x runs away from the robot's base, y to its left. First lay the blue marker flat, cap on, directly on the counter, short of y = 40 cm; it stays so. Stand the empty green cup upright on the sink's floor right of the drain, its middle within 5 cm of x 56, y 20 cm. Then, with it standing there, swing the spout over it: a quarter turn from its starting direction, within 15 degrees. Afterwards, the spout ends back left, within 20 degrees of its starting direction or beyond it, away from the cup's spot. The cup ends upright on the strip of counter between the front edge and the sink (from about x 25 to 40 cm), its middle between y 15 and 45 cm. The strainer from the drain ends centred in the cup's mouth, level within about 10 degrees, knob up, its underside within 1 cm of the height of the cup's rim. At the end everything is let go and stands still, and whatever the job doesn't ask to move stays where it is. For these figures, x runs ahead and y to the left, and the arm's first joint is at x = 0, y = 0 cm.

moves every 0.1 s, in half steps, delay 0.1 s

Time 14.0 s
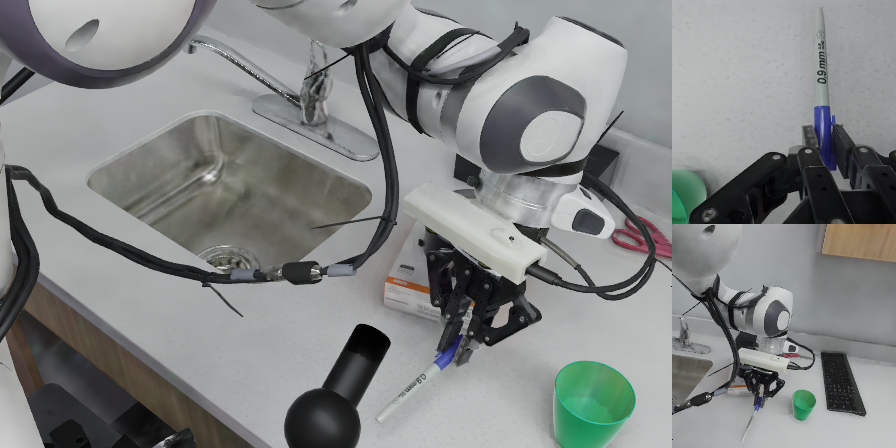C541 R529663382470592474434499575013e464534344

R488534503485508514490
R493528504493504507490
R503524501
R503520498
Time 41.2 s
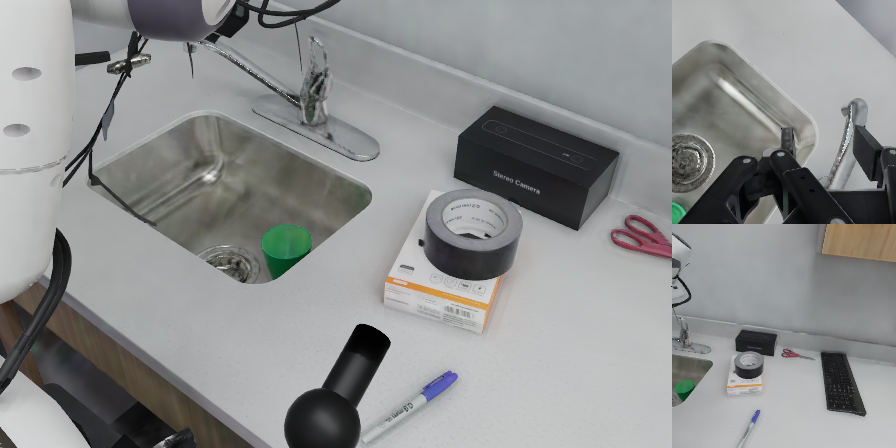C541 R455625500444578528502467594045e458543369

R499506506
R501494497
R498496497
hold
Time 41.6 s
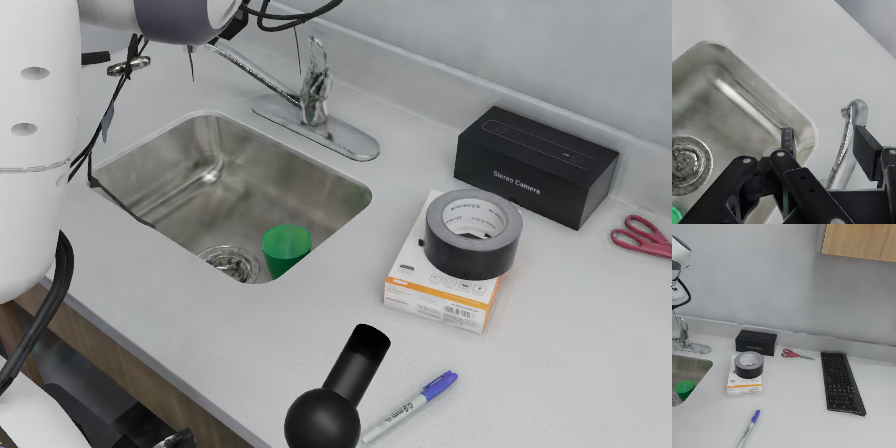C541 R454626501444578528502467594045e459544370

hold
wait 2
R505512497497504499500e502500499
R524548485492510495500e502498496
R544594465488518489500e505498492
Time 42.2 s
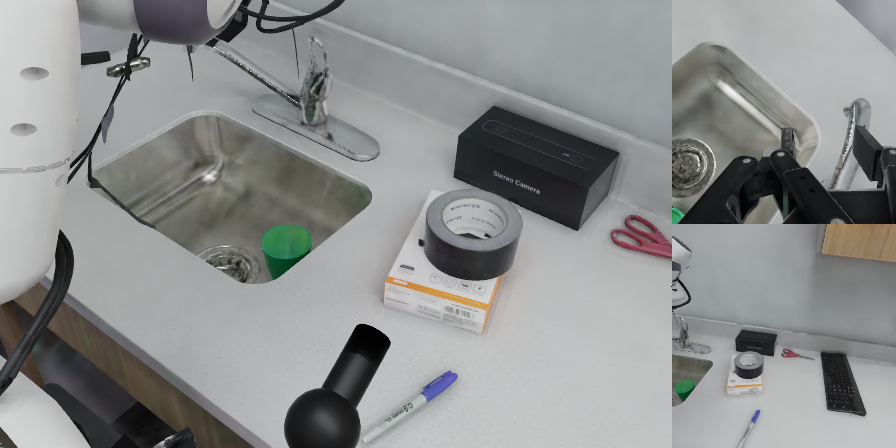C541 R455628500444578528504469595045e459544369

R560632442484526482500e505494490
R565648420480530477500e505492485
R566650400481530474500e504490483
R562642386484528475500e504490483
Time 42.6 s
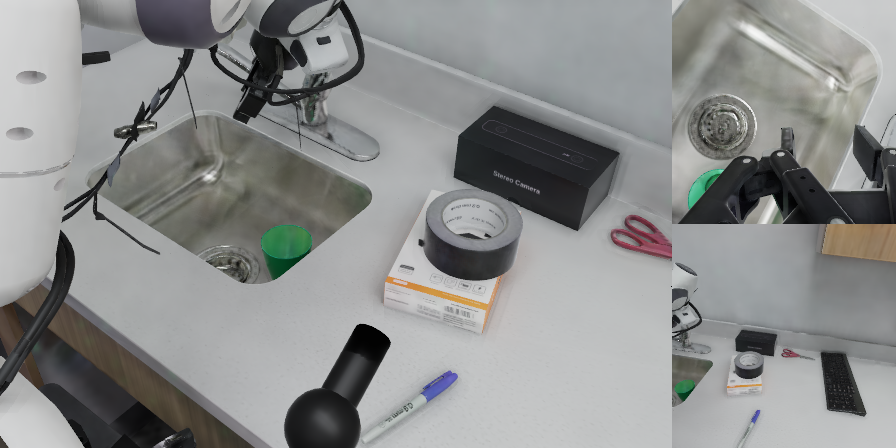C541 R469659484463589526522481596045e461543367

R552628378485526476500e502492484
R539608380488520477500e503492486
R525580396491516482500e501492487
R516556418494512487500e501494490
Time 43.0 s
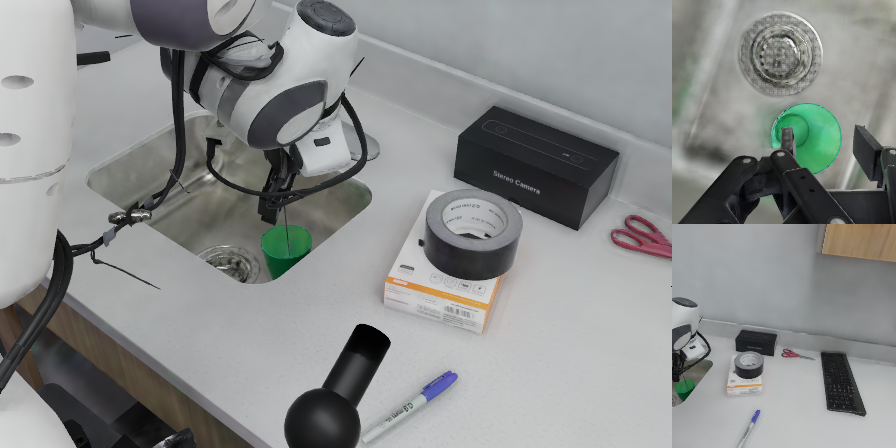C541 R478683459480595522534485593045e462542365

R510528453497506492500e500496493
R503506486e498498497
hold
hold
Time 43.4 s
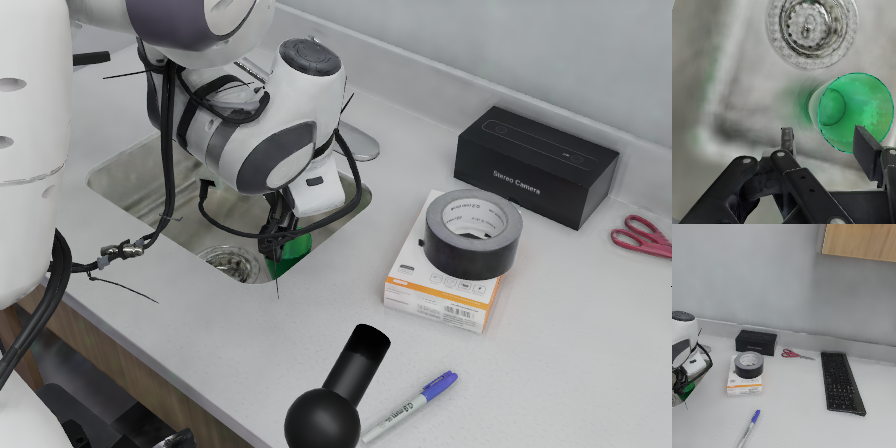C541 R479686453484596522536485592045e462542364

hold
hold
R498516504500500500492
R494530509500500500492
R493542514500500500486
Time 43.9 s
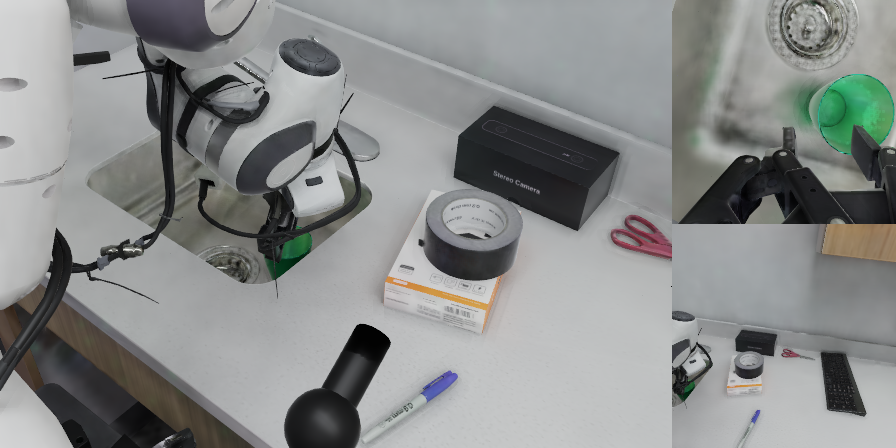C541 R478688454484596522536485592040e462542365

R494542516499500498491
R494540513499500498494
R494542513
R497536509
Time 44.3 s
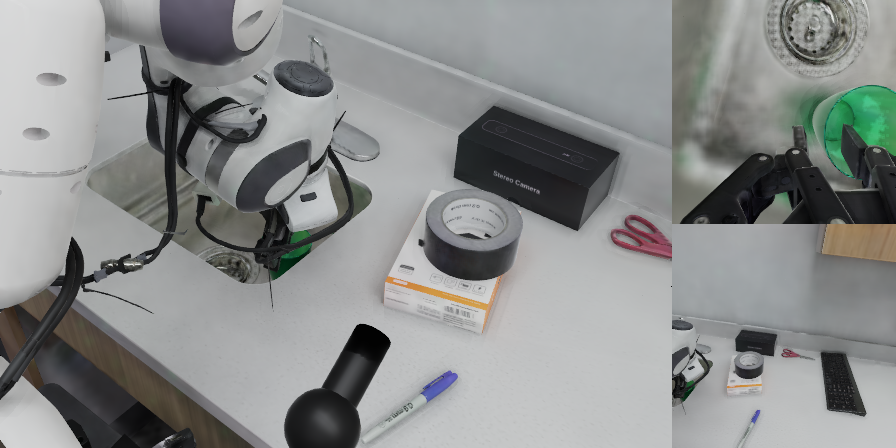C541 R476697456484596521536486592028e465548371

R500528507
R500514504502500499472
R500508504502500499472
R501504502500500500475
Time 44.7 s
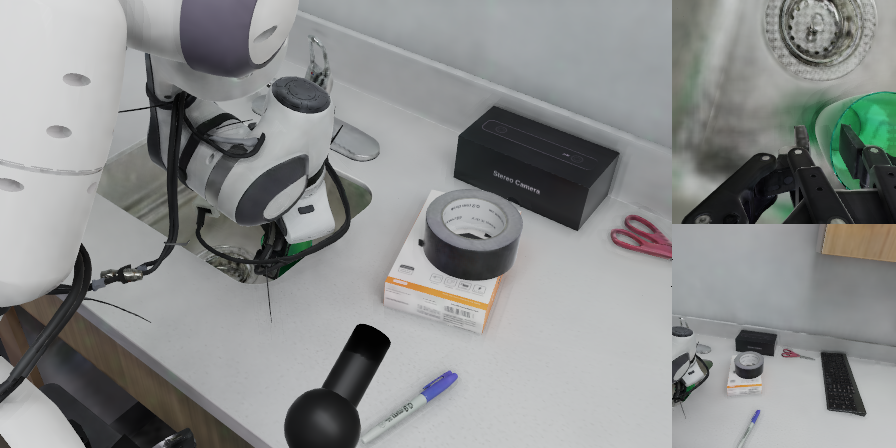C541 R476701457484596521536485592016e466551374

R501500502500500500484
R501500502500500500492
hold
R500488500
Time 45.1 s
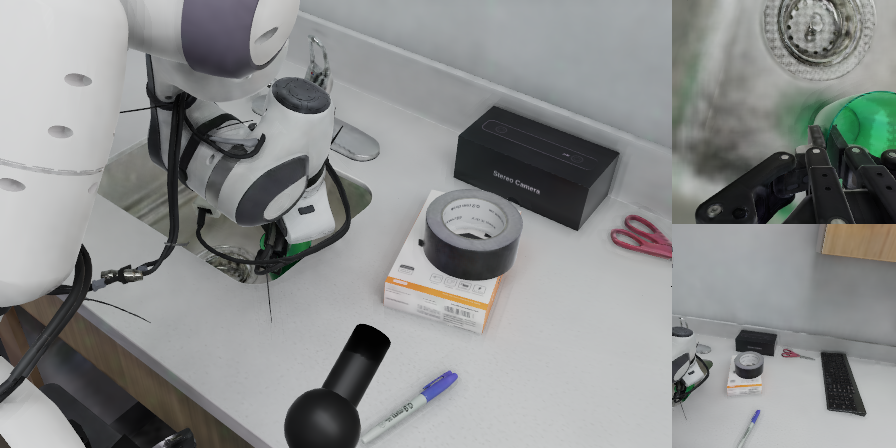C541 R476701457484596521536486592004e466551373

R500474500
R499450498
R498438497
R498460497
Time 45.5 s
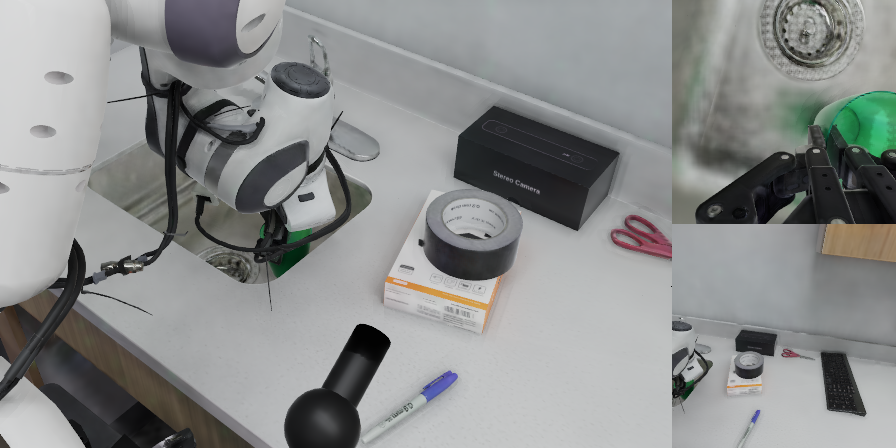C541 R476694458485596521536485592004e464548371

R498488497
R499508498
R501504502
hold
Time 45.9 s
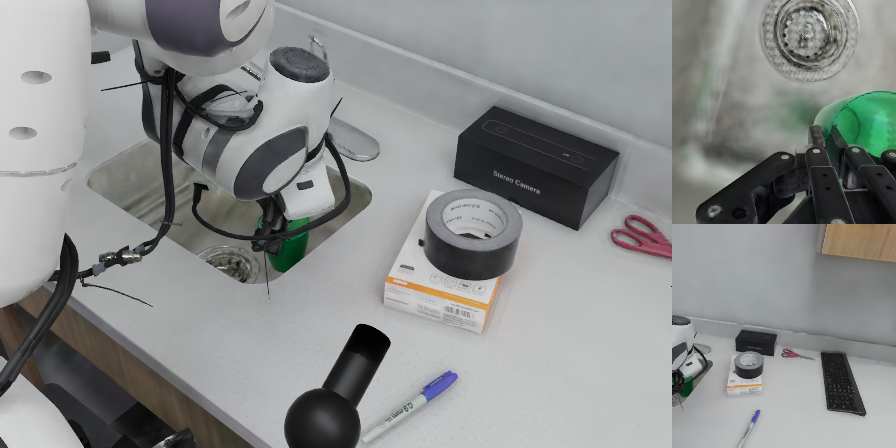C541 R476691457484597521536486592004e462545368

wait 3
R509460487500494500496
R517420475500488500496
R520392461498484501496
R517398460498484501496
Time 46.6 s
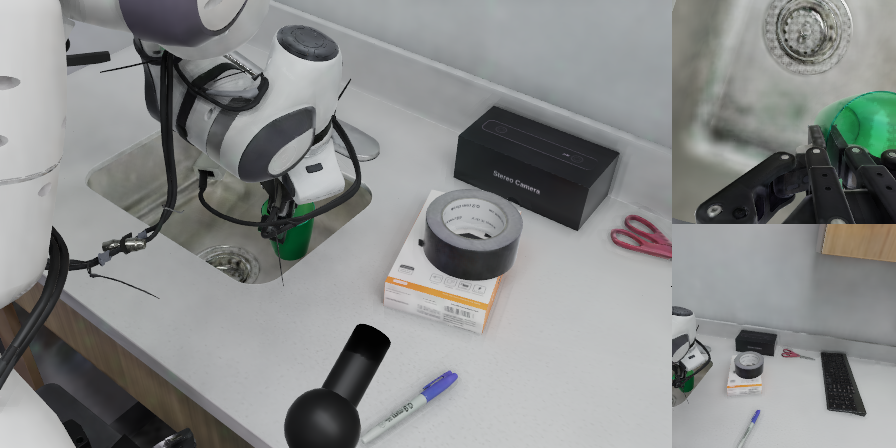C541 R480677453483597520529485594004e458539360

R511414462499484503496
R512414459501484502496
R497418440500480500496
R481428426500476500496
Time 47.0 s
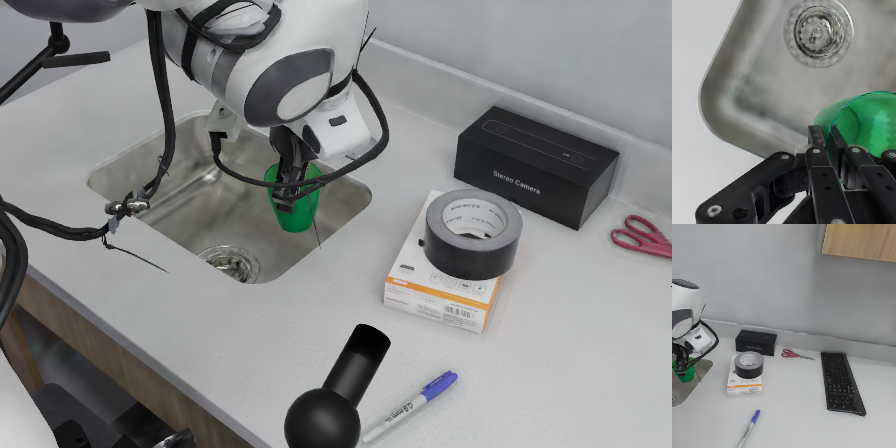C541 R482659445481596518516485597004e448530347

R467460426498478501496
R467480433498480501496
R468494442500482500496
R465492442500482500496
